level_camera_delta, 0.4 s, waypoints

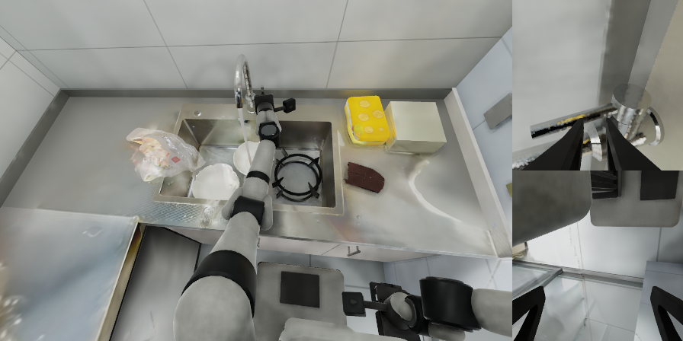R 229 651 -98, -10 93 -35, 16 37 92, 89. L -37 640 625, -9 36 93, 4 93 -36, 18. Camera 933, -9 89 44, 99 10 0

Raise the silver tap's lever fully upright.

R500500500500500500500 L501494502501500500523
